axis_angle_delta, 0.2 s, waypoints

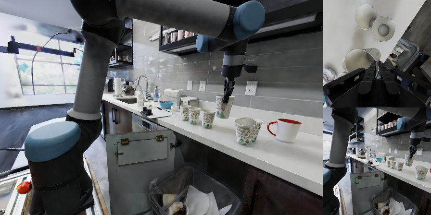R 633 -176 223, 22 14 -97, -84 -48 -26, 7. Camera 26 -426 293, 63 75 -21, 77 -63 3

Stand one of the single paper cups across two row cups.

position: 0.0 0.2 2.1; rotation: -0.66 0.75 0.01 1.4
